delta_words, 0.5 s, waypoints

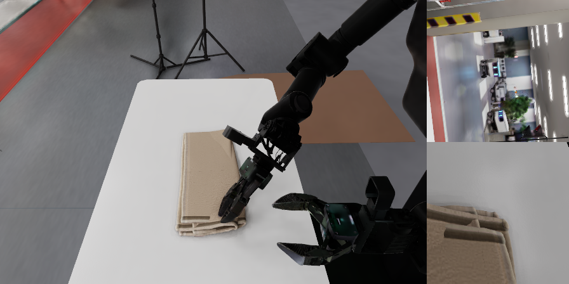R 18 670 477, -58 67 -45, -13 47 87, 31. L 100 533 362, -100 -3 6, 6 9 99, 95. Camera 707, -1 66 75, 100 1 0

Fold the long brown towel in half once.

R right 6 up 70 away 17 tipaway 0 open 15
